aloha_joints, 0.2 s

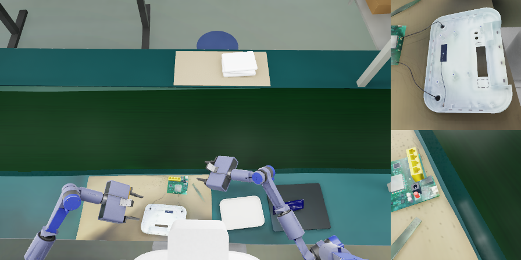R joints -67 80 63 -96 50 61 -43, 480 -17 108, 30 74 -60, 92 -40 -4, 82. L joints 65 63 -68 -115 -73 87 53, 297 252 167, -5 -74 -67, -100 7 0, 82. Camera 44 -2 1351, 46 2 -89, 2 -100 -1
[1.140, 1.105, -1.180, -2.007, -1.275, 1.514, 0.925, 1.00, -1.163, 1.393, 1.099, -1.681, 0.877, 1.072, -0.749, 1.00]

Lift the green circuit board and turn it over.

[1.140, 1.105, -1.180, -2.007, -1.275, 1.514, 0.925, 1.00, -1.021, 1.434, 0.975, -1.572, 0.959, 1.156, -0.851, 1.00]
